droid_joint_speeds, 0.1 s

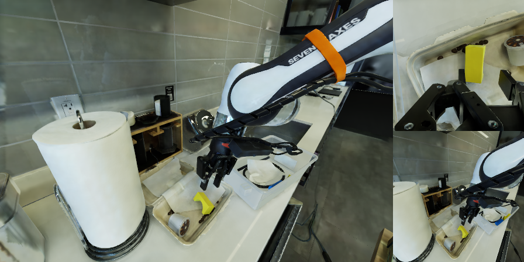R joints 20 6 4 -129 24 137 8, 486 273 95, -4 31 -95, 5 95 30, 49. Camera 235 512 453, 72 -52 -46, -58 -82 3

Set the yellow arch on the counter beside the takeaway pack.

[0.02, 0.11, 0.02, -0.03, 0.08, 0.17, -0.06, 0.43]
